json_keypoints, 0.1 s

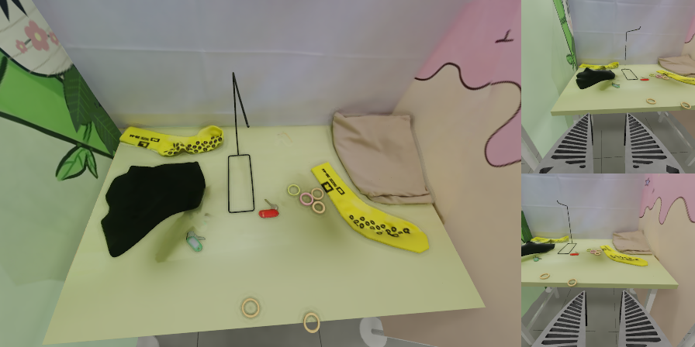R 418 -244 150, 91 5 -41, 5 -100 0, 57. L 419 245 150, 91 -5 -41, -5 -100 0, 56. Base. Head 0 33. Camera 652 52 586, 53 -8 -85, -5 -100 6
{"right": {"points": [309.2, -249.9, 199.8, 416.5, -206.0, 150.4, 420.4, -283.0, 150.6]}, "left": {"points": [309.4, 250.4, 199.5, 416.9, 206.8, 150.5, 420.8, 282.7, 150.5]}, "base": [0.0, 0.0, 0.000], "head": [0.000, 0.574]}

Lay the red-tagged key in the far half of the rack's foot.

{"right": {"points": [309.2, -249.9, 199.8, 416.5, -205.6, 150.4, 420.5, -283.4, 150.7]}, "left": {"points": [309.5, 250.4, 199.5, 416.8, 206.2, 150.4, 420.8, 283.3, 150.4]}, "base": [10.1, 0.4, 0.000]}
